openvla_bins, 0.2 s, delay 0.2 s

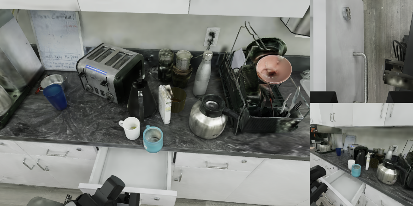R -148 397 749, 38 41 83, -8 91 -41, 19. Camera 944, 0 -67 -74

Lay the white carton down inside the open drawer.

128 128 128 128 128 128 65
